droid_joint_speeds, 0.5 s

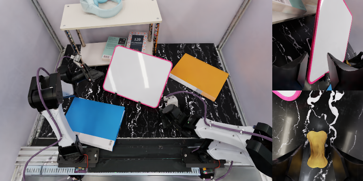R joints 50 67 21 -10 20 28, 187 -151 22, 61 18 -77, 28 -96 0, 55. L joints 12 119 50 62 66 -42, 435 229 113, 58 -81 -5, -52 -42 74, 40. Camera -120 10 854, 51 1 -86, 0 -100 -1

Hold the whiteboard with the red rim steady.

[0.05, -0.33, 0.28, -0.61, 0.04, 0.04, 0.37, 0.00, 0.00, 0.00, 0.00, 0.00, 0.00, 0.54]
